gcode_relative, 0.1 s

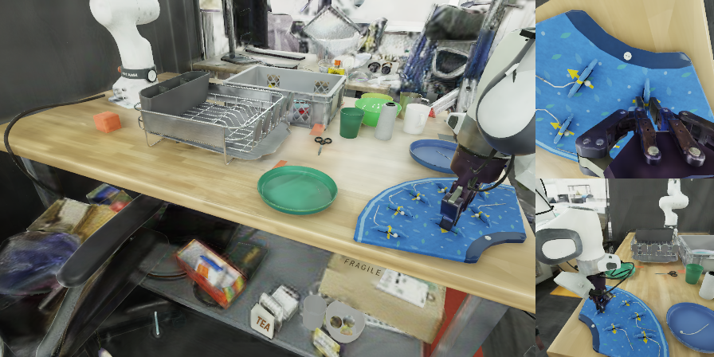R 424 -8 26, 0 0 -100, -26 96 0, 16. Camera 179 524 414, 75 -38 -54, -44 -90 2

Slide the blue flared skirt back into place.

G91 G1 X0.0 Y0.0 Z0.0 A0.0 B0.0 C0.0 S15.9
